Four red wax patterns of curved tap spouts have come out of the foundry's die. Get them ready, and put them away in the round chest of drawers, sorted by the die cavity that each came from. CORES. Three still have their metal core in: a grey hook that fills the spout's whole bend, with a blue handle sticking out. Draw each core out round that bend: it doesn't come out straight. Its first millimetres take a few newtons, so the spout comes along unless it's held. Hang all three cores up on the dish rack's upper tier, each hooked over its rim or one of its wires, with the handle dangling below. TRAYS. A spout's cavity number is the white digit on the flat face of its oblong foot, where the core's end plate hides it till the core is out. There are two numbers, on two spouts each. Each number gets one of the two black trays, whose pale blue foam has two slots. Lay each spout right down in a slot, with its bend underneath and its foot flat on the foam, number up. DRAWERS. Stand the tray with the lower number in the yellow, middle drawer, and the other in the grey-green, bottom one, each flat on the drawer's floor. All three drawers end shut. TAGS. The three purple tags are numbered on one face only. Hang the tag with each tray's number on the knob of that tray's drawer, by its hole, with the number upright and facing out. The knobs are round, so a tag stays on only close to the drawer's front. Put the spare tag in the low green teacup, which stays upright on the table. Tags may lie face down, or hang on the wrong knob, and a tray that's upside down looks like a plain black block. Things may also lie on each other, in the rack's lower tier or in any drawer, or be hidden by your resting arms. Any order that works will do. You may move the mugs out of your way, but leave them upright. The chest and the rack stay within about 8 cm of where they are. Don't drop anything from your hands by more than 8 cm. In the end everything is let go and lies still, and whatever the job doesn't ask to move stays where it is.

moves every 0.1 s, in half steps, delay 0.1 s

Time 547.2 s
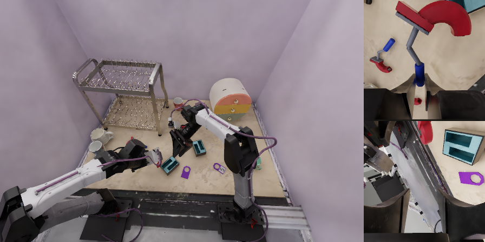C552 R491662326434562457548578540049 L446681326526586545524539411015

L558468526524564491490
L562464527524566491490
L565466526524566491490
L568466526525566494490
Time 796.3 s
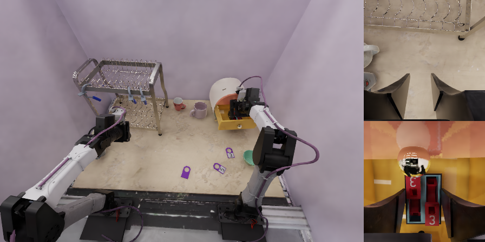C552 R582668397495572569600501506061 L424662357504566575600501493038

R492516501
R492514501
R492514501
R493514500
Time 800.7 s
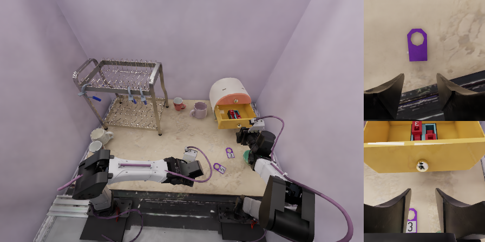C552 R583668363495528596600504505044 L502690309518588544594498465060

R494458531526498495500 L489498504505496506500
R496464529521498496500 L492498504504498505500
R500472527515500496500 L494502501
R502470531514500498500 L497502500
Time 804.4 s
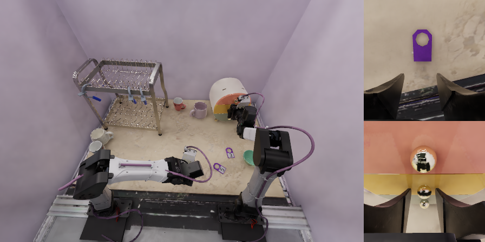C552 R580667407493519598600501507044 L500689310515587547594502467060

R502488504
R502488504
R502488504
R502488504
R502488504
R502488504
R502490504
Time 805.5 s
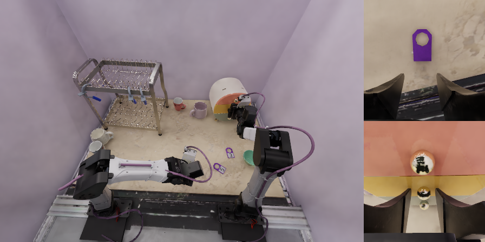C552 R580665408493517598600501506044 L501689310515587546594502467060

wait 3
R500500483 L502514507
R502498467 L505528514
R505496454 L506538519
R506494442 L502542517
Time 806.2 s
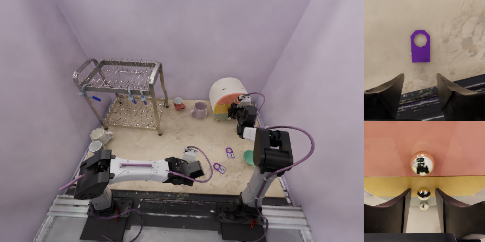C552 R580665407493515599600501507044 L502690310516587546594501466060

R506498442496500499500 L496536515
R506506455494500501500 L492534517
R501518466492500501500 L488534516
R497528470489498502500 L484536515
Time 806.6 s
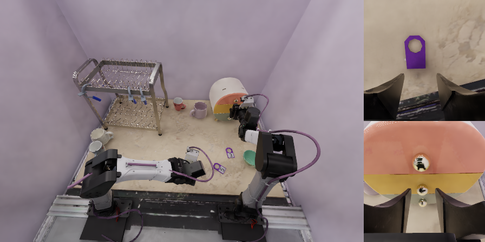C552 R581660403495511599600500505044 L505693312518587547594499466060

R497532470486498502500 L482536514
R499532472486498502500 L480536513
R496532472487498500500 L482536514
R496528475489498502500 L480532510
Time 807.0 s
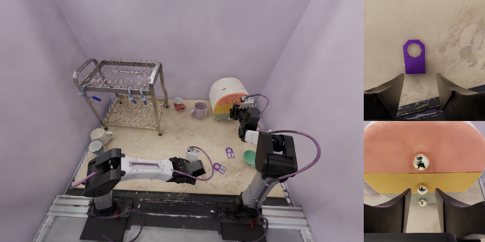C552 R581661402495512599600500505044 L505696313518587547594499466060

R499522482490498500500 L481526508498498506500
R500516490492500501500 L482520507498496506500
R501510496 L482520507498496506500
R498508499 L481518506498496506500
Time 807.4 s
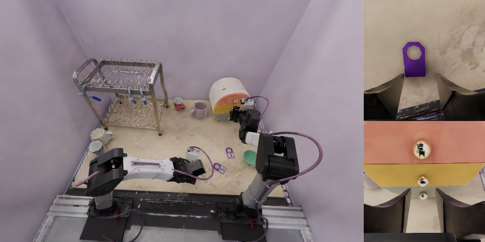C552 R581663400494516599600501506044 L505697314518587547594499466060

L482516507499496504500
L484514505
L484514505
L484514505
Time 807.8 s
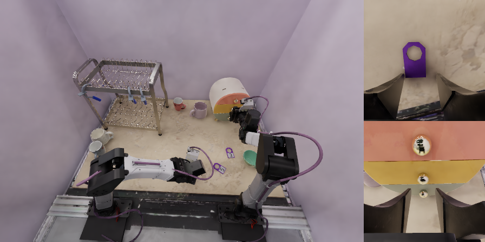C552 R581664399494517598600501506044 L505698314517587547594500466060

L485512504
R503498502 L492508501
L496504499
hold
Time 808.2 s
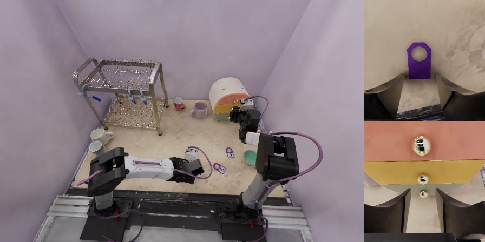C552 R581664399494517598600501506044 L503699315515587546594501467060

hold
hold
R495490476498494513500 L498500499500500500470
R490484450495488526500 L498500499500500500470
R479478424491482538522 L498500499499500502478
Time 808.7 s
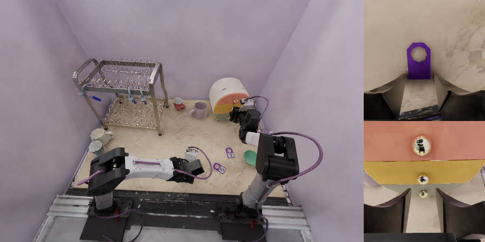C552 R581664399493517598600502506044 L504699315516587546594501467046

R471474413488478549522 L496500499500500503491
R455478411485476554516 L497476500499500502491
R443490410481474556500 L497454500499500502491
R450506433482478544500 L498454499
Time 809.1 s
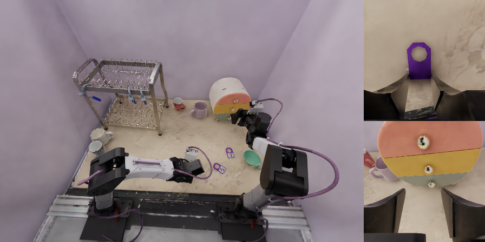C552 R580657387484516597597520513066 L503699315515587546594501467039

R449508432481478546500 L508438503494502491490
R450506427480478547500 L523424510493504480490
R460512437481482538500 L524426511492504477490
R460498430482482541500 L536424515490506467490
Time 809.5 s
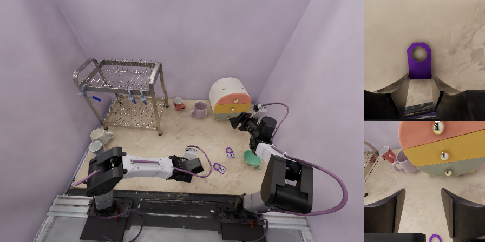C552 R574656377473518595590539519066 L502697315514589544595501468039

R461494426482480544500 L546428515486510459490
R466506435481482538500 L544440511488512463490
R468500426482480541500 L551436516488514456490
R466498422481478546500 L553436512487516450490
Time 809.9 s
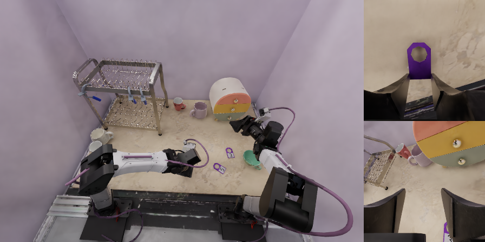C552 R572652368465516592582553522066 L505691317525589538594487468039

R470504430480480540500 L547444508490516457490
R470496423480480543500 L550436513490516453490
R466492419481476546500 L556430512490518447490
R468500429480478540500 L551436508492518454490
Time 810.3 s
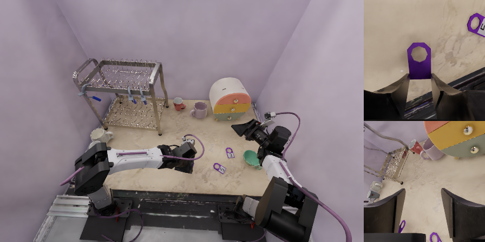C552 R569649357456513589570567525066 L508688319541586530589469467039

R465496424478476543500 L552430514493518450490
R458492419477474548500 L558424513491520446490
R462500431477478540500 L550428507494518451490
R454498428475476544500 L552422511492520447490
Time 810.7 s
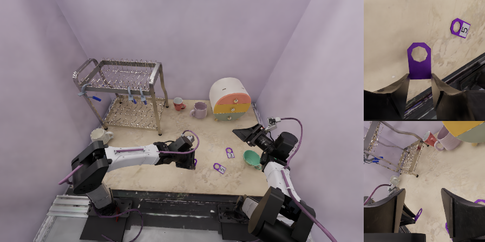C552 R567646349448510585558577526066 L511686322553581523583455467039

R446494429472474547500 L554416511493520442490
R428498426466470552500 L556408515490522437490
R417496428463470552500 L554406518488522433490
R436498449469476542500 L547416510491520446490
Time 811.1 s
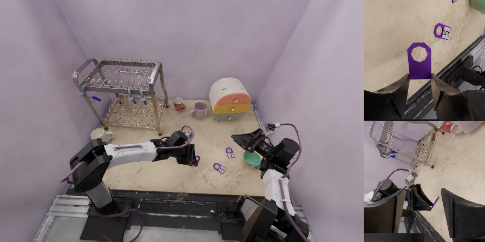C552 R560644339439506579542587525066 L515681325569571516572438468039

R432502457466476539500 L545420506491522446490
R430502460464476538500 L544424505488522446490
R443506470470480530500 L542422511484524441490
R464506478478488523500 L537420518481524438490
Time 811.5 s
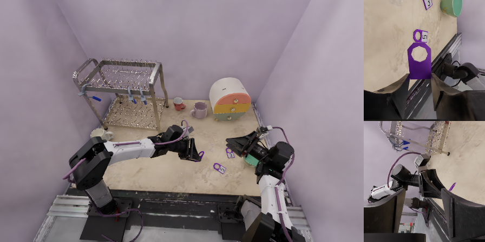C552 R548642332429504570523596517066 L520673328584554507553421470039

R488508493484494515500 L537410518482526437490
R496512499487496510500 L538402513485528434490
R496510499490496507500 L539390512488532433490
R496512499491496506500 L540382513490532433490
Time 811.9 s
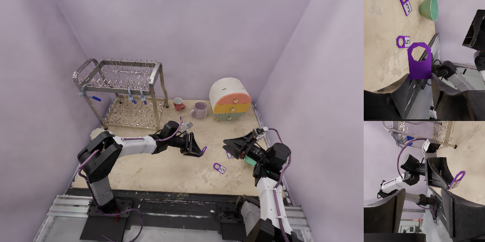C552 R547642331428504570519597514066 L524668332594533496532408480039

R497510498491496506500 L531392508498528446490
R497508498495496504500 L528388506501526448490
R497508498495498504500 L523394500503526452490
R498506499 L522400501504524455490
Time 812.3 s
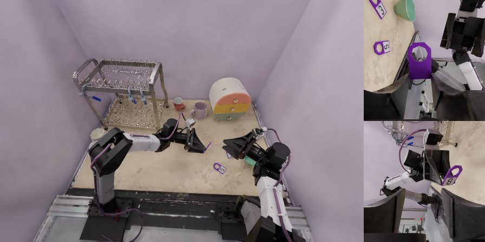C552 R547643331427505569517598512066 L528661334598516488514402485039

L514418501503520462490
L510426497504520468490
L508430493506520469490
L508432493507520470490
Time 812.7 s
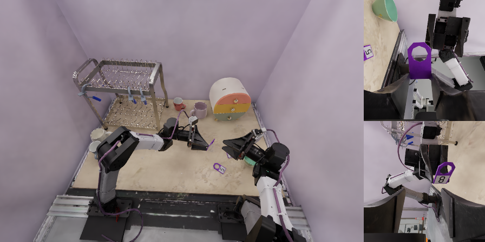C552 R547643331427505568516598511066 L531655335598503482501401489039

L507438490506518472490
L507440490506518475490
L508442489506518475490
L506448489508514479490
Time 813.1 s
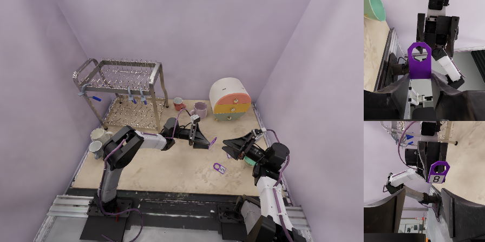C552 R547643331427505568516598511066 L532652335597494477492401492039

L502456487510512483490
L500462487512510487490
L500466490512508487490
L500468490513508490490
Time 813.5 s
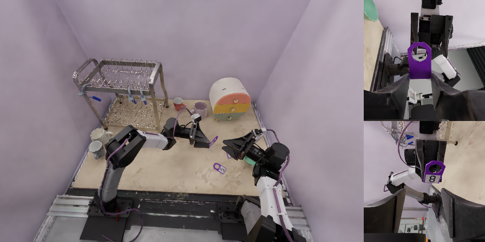C552 R547643331427505568516598511066 L532649335596490475488401494039

L502470491513506490490
L500474493512506491490
L501482496508504493490
L500490497
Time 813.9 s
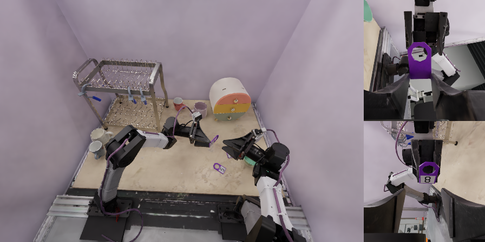C552 R547643331427505568516598511066 L532646334595487471484402489039

hold
hold
L502504501
L502504501
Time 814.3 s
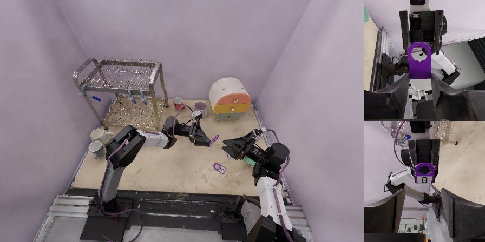C552 R547643331427505568516598511066 L532645334595487470483402488039

L502504501
L500504503
L500504503
L502504501
L502504501
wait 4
R493500512
R488500523500502497500
R482500531
R484498538501506496500
R488492539504508495500
R488488539506508495500
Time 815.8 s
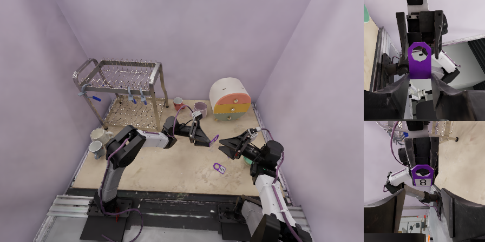C552 R543645332425507566515599507066 L532645334595487470483402488039

R494486531508508496500
R496484529510508497500
R497482528510508497500
R494482528510506497500
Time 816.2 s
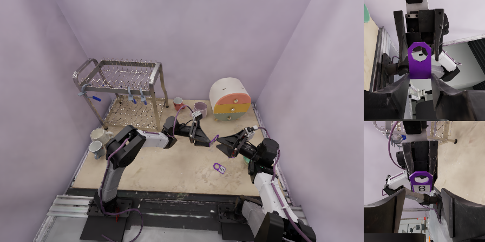C552 R541646335426508567516598506066 L532646334595487470483402489039

R492488521507504498500
R492490517506502499500
R494492515504502498500
R498490513
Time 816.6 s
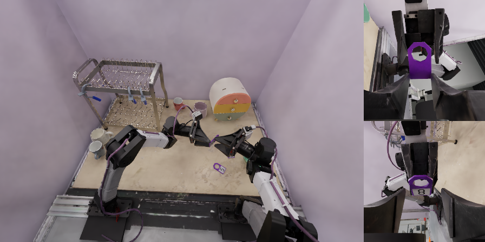C552 R539647336426508567516599506066 L532646334595487470483402489039

R500490513
R502488511506502499500
R502488511506502499500
R502488511506502499500
R502488511506502499500
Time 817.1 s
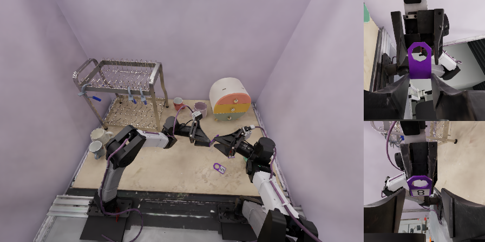C552 R539647336426509566516599505066 L532646334595487471483402489039

R502488511507502498500
R501486508507502498500
R501488506506502499500
R500494503
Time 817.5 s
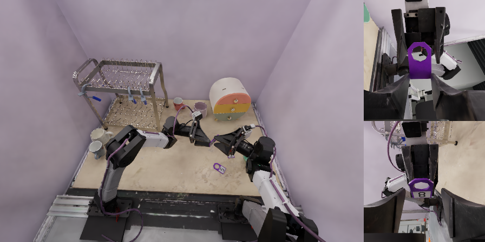C552 R539646338426508567516598506066 L532646334595487471483402489039

hold
hold
hold
hold
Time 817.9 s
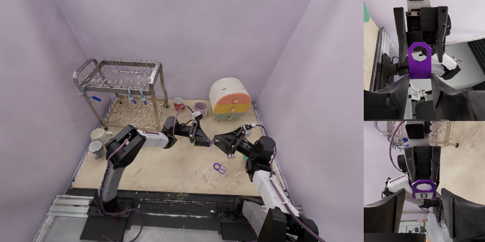C552 R539645338427507568517598508066 L532646334595487471483402489039

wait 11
R501502498498500499463
R501502498498500499463
R501502498498500499473
R498500499500500500491
